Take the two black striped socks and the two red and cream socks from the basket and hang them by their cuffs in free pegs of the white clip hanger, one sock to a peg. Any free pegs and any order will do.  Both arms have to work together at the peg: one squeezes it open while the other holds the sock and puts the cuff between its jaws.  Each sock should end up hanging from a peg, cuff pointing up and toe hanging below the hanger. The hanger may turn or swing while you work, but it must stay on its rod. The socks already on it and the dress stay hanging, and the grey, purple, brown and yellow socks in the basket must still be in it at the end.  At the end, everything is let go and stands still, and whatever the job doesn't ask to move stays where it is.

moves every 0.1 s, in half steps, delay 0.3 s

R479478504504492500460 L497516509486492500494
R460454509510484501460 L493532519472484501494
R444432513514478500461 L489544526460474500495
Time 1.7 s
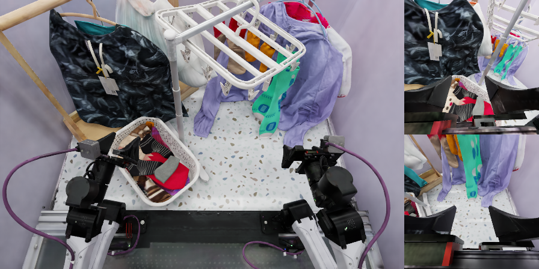C561 R576673340497517599600509502081 L442668345523481595593475472086

R454408518521488503487 L475542531456464502500
R465388520527496509492 L457534530459454503500
R465380520529494512500 L453532530460452500500
R463380519528490510500 L456532528461454499500
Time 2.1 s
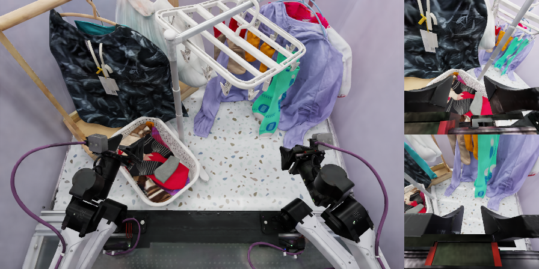C561 R565670340479516596598505521037 L446677349521502598594473481081

R455382519527486509500 L464534526460458497500
R446384516527482509500 L469532522460460497500
R437384512526476507500 L474532522462462496500
R430384510526474507500 L476532522462462496500
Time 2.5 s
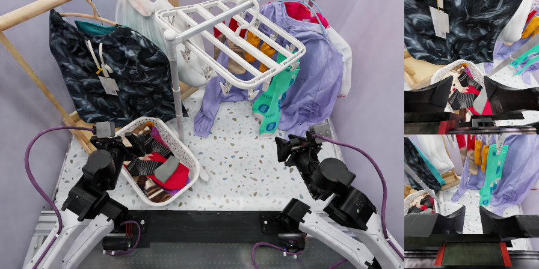C561 R560659343475508596597505525036 L441684353503523597597474503081

R432382509526474507500 L478532521462462496500
R429382508524472508500 L484534523462462496500
R431384507524472508500 L486534523463460498500
R429382505524472508500 L491538523463460498500
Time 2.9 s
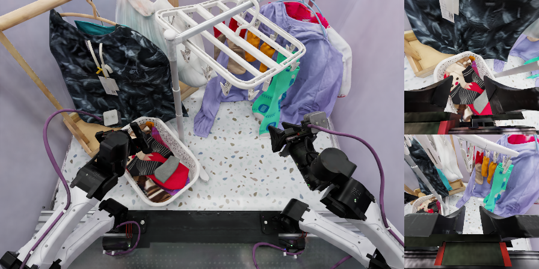C561 R549647346464501593593502536036 L441693358488549586595480525081

R430384502524472508500 L495538522461460499500
R450406497522478507500 L495536522462460501500
R468428492517482508500 L495534522462458501500
R488448489514488507500 L495536518465460501500
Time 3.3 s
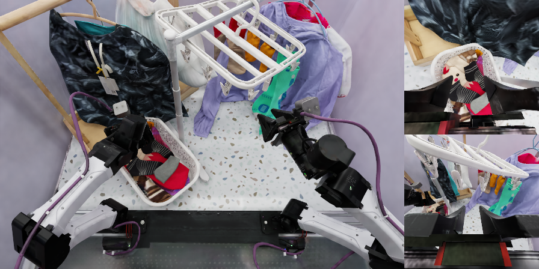C561 R539636349455495589589500545036 L443703362476568569590489542081

R497454488513492508500 L493530512469464503500
R500454488511494510500 L493522507473470503500
R501456490511496510500 L491508501484478501500
R502460492510496508500 L490504499486482500500
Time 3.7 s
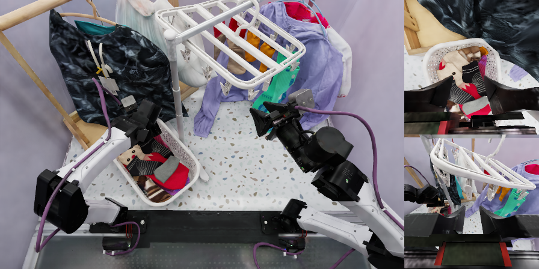C561 R536633349451493587587499550036 L444710367465580549582501557081

R501470494507498507500 L492502498487484499500
R501486497 L495502503486484500500
L498506504486486500500
L496506500485486503500
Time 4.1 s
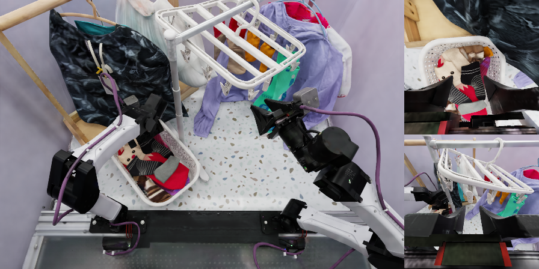C561 R537628348450488585586500551036 L444713367462583541578505562081

R500504500 L494504499487486501500
R500504500 L494500499488488500500
L491496497491490501500
L490490495496492500500
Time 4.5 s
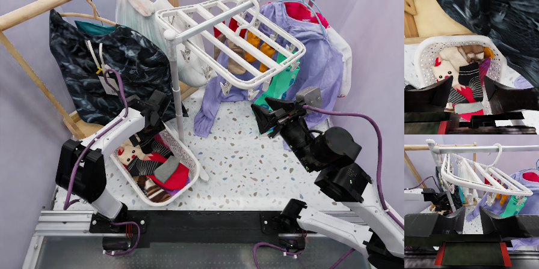C561 R537628348450487585586500551036 L446716369460585534575510565081

L490488495498494501500
L491486497
L491486497
L492488498
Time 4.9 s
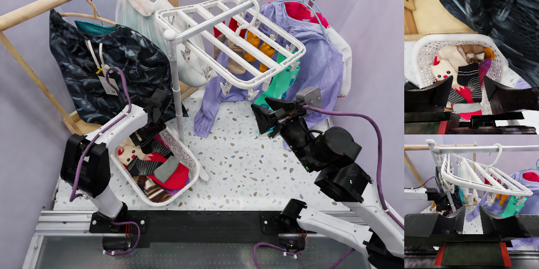C561 R537628348450487585586500551036 L446717369459586530574512566081

L493492497
L496496498
L497496499
L498496501
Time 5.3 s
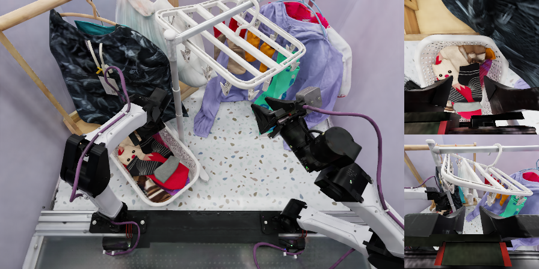C561 R537628348449487585586500551036 L445716369459586529573512568081

L499496503
L499496503
L499496503
L499496503
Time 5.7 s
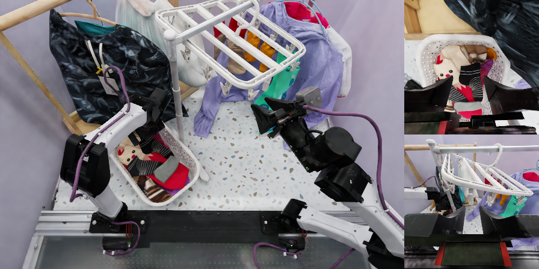C561 R536628348449486585586500551036 L445715369459586529573512567081

L499496503
L499496503
L499496503
hold
R486512516 L502510499500510500500
R475522531 L502524496500518500500
R475522531 L503524493500518500500
R467524541 L502534492498514501500
R465518542 L504534495498508501500
R466508543 L505536497497506499500
R469506537 L504536495496506500500
R477502524 L504536495496506500500
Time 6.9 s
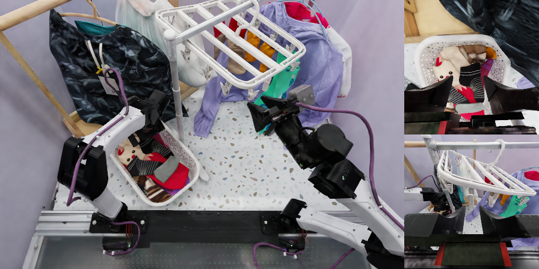C561 R534630352450488586587500550036 L445717368460586532576511564081

R484498513502496503500 L502540492496506500500
R492494505503496505500 L502542492494504502500
R493494504503496505500 L502542492494504502500
R493496504 L503542493494504502500
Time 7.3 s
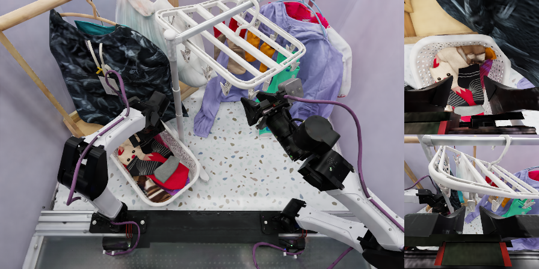C561 R531631356450489586587499550036 L445719369461586533576510564081

R494496506 L502546492494504502500
R494500506 L501544490492504503500
R495504503 L501538490492504503500
R495508503 L501534490492504503500
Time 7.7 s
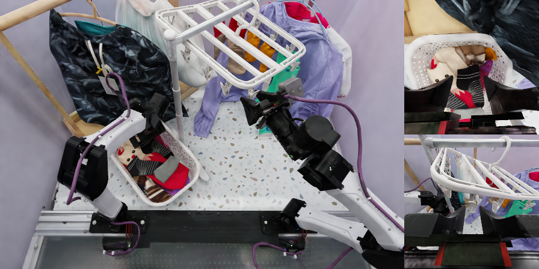C561 R531630356450488585586499551036 L445721369461586534576509564081

R495510503 L500534488492504503500
R497506502 L500534486491504504500
R499506503 L500532486491504504500
L501526490492504503500
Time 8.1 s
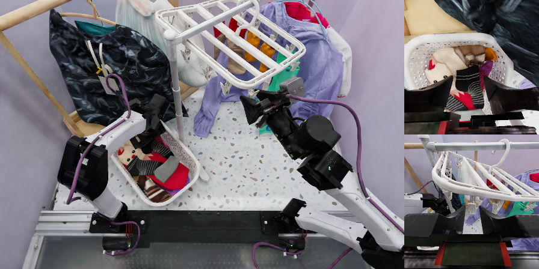C561 R530630356449486585586500552036 L445722369461585535576509564081

L503518493494504502500
L500512493
L500512493
L500510493
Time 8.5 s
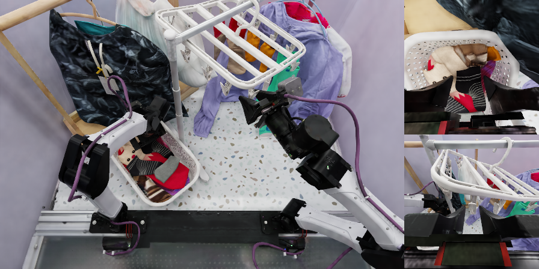C561 R530631356449487585586500552036 L445724369461586533577511563081

L500508493
L500508493
L500508493
L500508493
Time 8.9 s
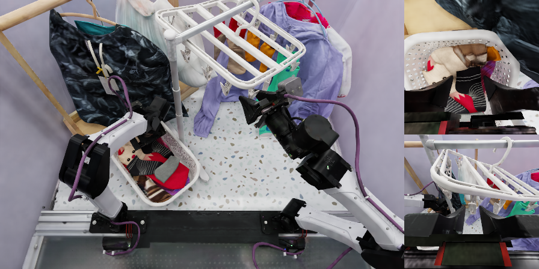C561 R530631356449487585586500552035 L445725369461586533577511563080

L500506493
L500506493
L500506493
L500506493
L500506493
L498506494
L500506493
R502500499500500500491 L500506493496500500491
R502500499500500500491 L500506493496500500491
R500500500499500498482 L499506491496500500482
R500502500499500498482 L495504489496498500482
R499500498499500498484 L494504487495498503482
R501498497500500500488 L493502485495498503486
R501498497500500500489 L493502485495500503491
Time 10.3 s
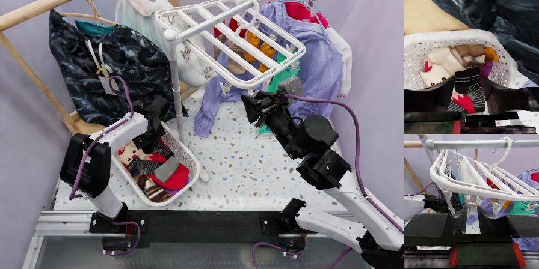C561 R530631356449487585586500552016 L446725370462586535578509563066

R502498499500502500494 L491502487495500503491
R500498500500502500494 L491502487495500503491
R503498501500502500494 L491502487495500503490
R502496499 L494502487495500503490
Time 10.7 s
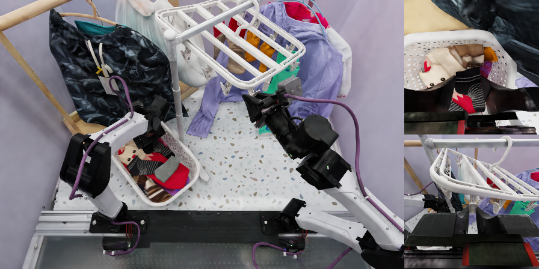C561 R530631356449488585586500552014 L446725370462586535577509563066

R502496499 L494502487495500503490
R500496500 L492502488495500503490
R499496498503486501490 L491502487495500503490
R498494497503470501490 L491502487495500503490
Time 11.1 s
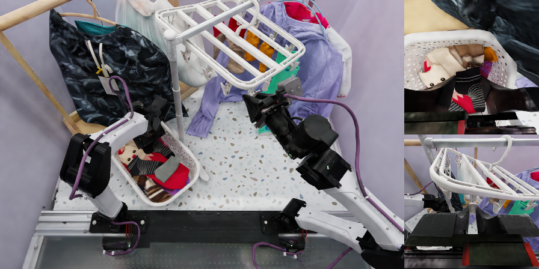C561 R530631357449488585586500551014 L446725370462586535577509563065

R495496496501456502490 L494502487495500503490
R485500491500446500490 L494502487495500503490
R471500478498436501490 L494502487495500503490
R463498469498430501490 L492500488495500503490
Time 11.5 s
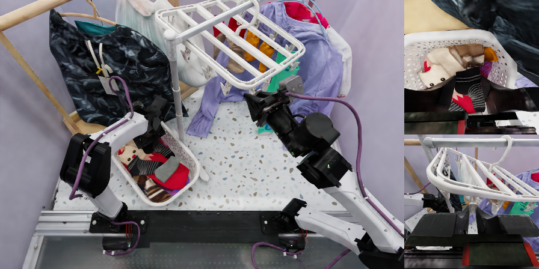C561 R533631359446488584584499554014 L446726370462586534577509563065

R464494466501428502490 L492500488495500503490
R466492470501428502490 L492500488495500503490
R467490471504430502490 L492500488495500503490
R473486470504430502490 L492500488495500503490
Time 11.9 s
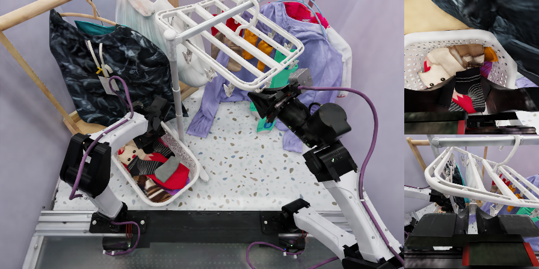C561 R533632359427489568568501573014 L446726370462586534577509563065

R477482468507432503490 L492500488495500503490
R483480466507434503490 L494500487495500503490
R485478467508436502490 L494500487495500503490
R491478468508436502490 L494502487495500503490
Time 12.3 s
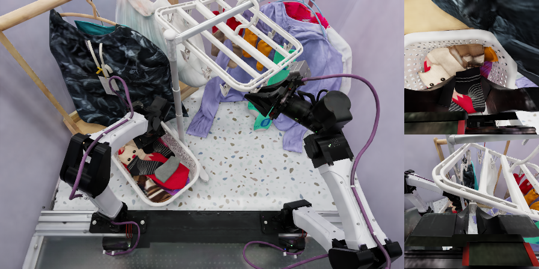C561 R530633359411489545545504589014 L446726370462586534577509563065

R495482470509452499490 L492500488495500503490
R499484472509468499490 L492500488495500503490
R500482471511484498490 L492500488495500503490
R502484477509490499490 L492500488495500503490
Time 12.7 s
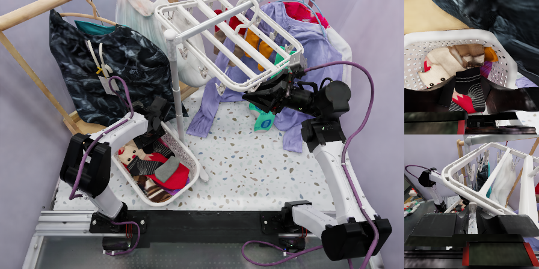C561 R528633359404487523523506597014 L446726370462586534577509563065

R503492486503496498490 L493500490
R503494491 L493500490
R504496495 L493500490
R503496498 L493500490
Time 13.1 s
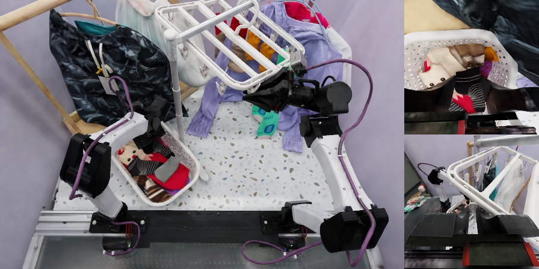C561 R528631356402486516516502599014 L446726370462586534577509563065

R502496499 L493500490
L495500489
L493500490
L493500490
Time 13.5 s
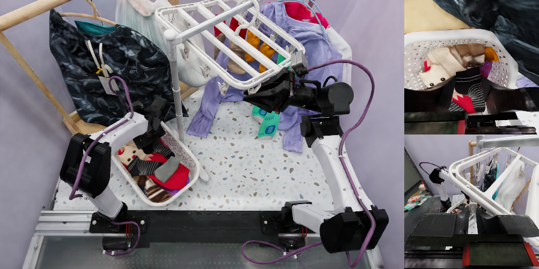C561 R529631355402487515515501599014 L446726370462586534577509563065

L493500490
L495500492
L495500492
L495500492
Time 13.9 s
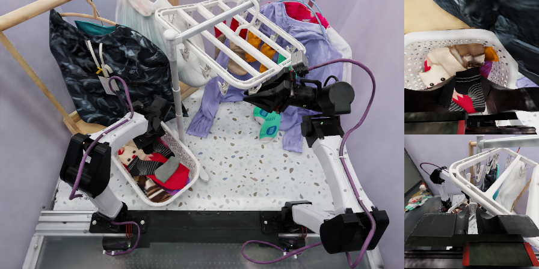C561 R529631355402487515515502599014 L446726369462586534577509563065

L495500492
R501500502501500502528 L496482493497504502490
R501500502501500502528 L497464495499504503490
R501500502501500502525 L499434498503508501490
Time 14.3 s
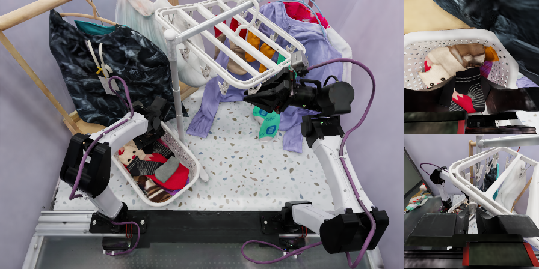C561 R529631355402487515515502599014 L446726369462586534577509563065

R500502504 L502406503507510500490
R500502504 L506402513513510499490
R503510505497504499500 L515382531528512491490
R508516505497508499500 L523366547541514486490
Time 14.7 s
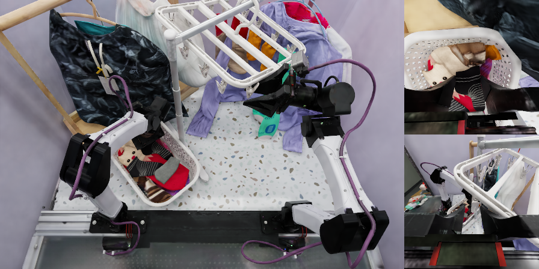C561 R529630354402487515515500599040 L443723364458587527578518560065

R512522504497512499500 L526352552548516483490
R509520503496512500500 L528372554547514484490
R514528503496516500500 L524382541553520482490
R517534508496518500500 L520388527557526482490
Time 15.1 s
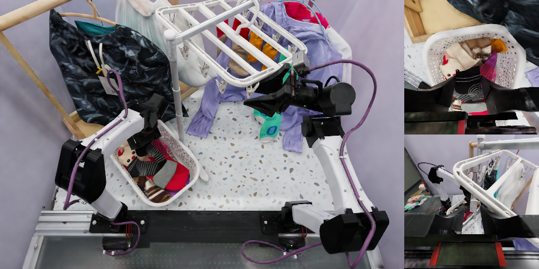C561 R530630354402486517517500598040 L442711363460586532581516556065

R531536515495524503500 L515386516566532481490
R541530519494526506500 L517384515572534479490
R554518525497528509500 L519386519576536477490
R561506527500528512500 L522388524576538477490
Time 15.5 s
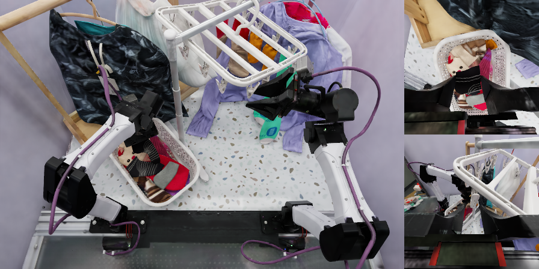C561 R533633354404486525526500597040 L441702358468583546587507548065

R564496525501526513500 L527386523575538475490
R563490524503524515500 L531380523576540474490
R556486521503522515500 L550378525575540473490
R550486522504522517500 L564378525575542473490
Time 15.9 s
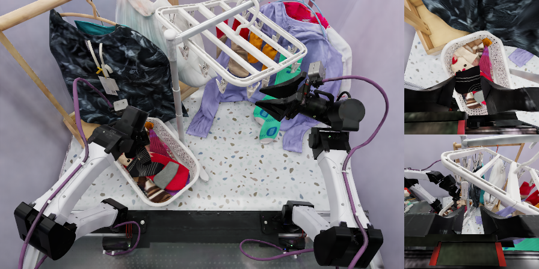C561 R543633359410482540540501592040 L439696352480572566594495533065

R527488520501522516500 L593382533575540473490
R510490520498524516500 L613384534574540471490
R500496514496518512500 L594390539564526473490
R496502512497514509500 L565388541557512470490
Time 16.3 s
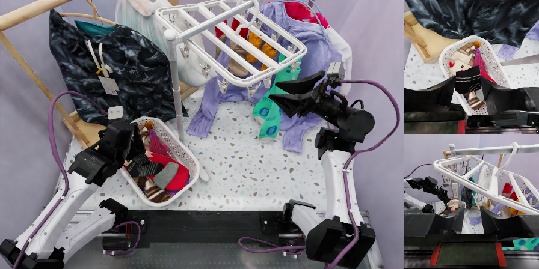C561 R550630361417475549551500586040 L445691349499559581598487511065

R501510516494510506500 L564382544558508467490
R503516519493508504500 L584382538561512465490
R503518515492506503500 L593384533561516465490
R500516512494504502500 L601376530563518461490
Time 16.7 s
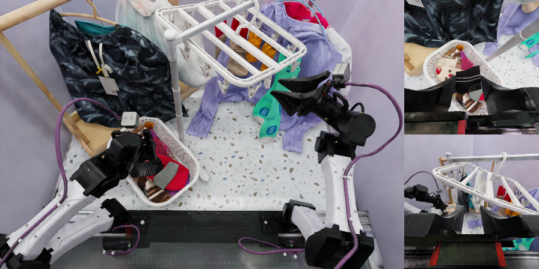C561 R550628361420471553555501583040 L454690350510549587599485497065

R499516510494502502500 L599370531564516459490
R499512506 L578372528555510457490
R498508501 L570372524551510457490
L572366523552510455490
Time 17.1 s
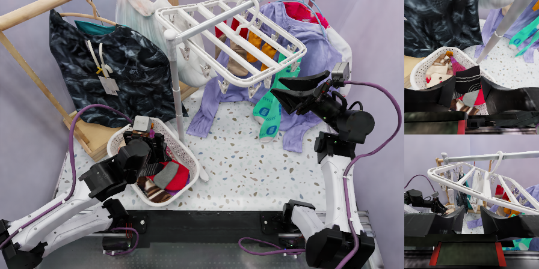C561 R550629363422472556557504582040 L466689350523537590597486481065

L590366518555516452490
R500496496 L579372515549514454490
R500496496 L568370513544512455490
L571364514548514452490
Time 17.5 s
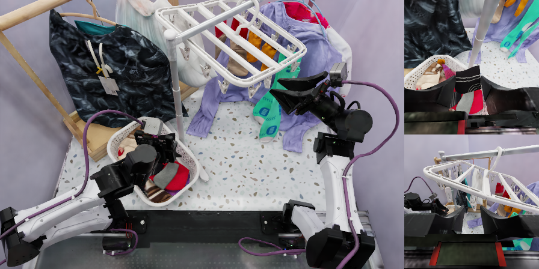C561 R550630363422472556557505582040 L476687351532526591595487471065

L556364509542512451490
L575364506547518451490
L570366502543518453490
L559366500539516451490
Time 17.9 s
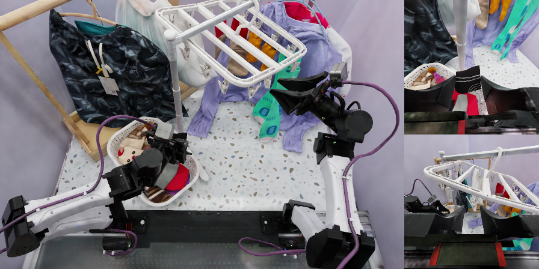C561 R550630363422472556557505582040 L484686352538518591592489464065

L569362496542520451490
L553362497537516450490
L575364494542524451490
L568366491541524452490
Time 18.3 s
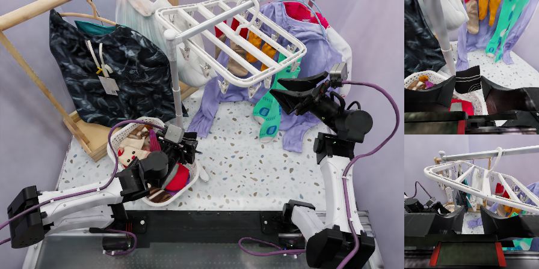C561 R550630363422472556557505582040 L490685353543510590590491458065

L586358492547530451490
L564360489541524452490
L546358490537520450490
L523354488530514450490
